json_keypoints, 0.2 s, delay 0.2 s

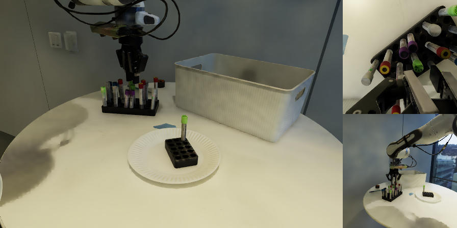R 583 48 111, -1 0 -100, 36 93 0, 30. Camera -57 -355 346, 83 34 -44, 39 -92 3
{"arm": {"points": [583.6, 47.7, 231.3, 573.7, 24.7, 111.3, 592.0, 71.6, 111.4]}}

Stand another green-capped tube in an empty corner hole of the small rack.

{"arm": {"points": [582.8, 46.4, 230.8, 573.3, 23.8, 110.7, 591.5, 70.0, 110.9]}}
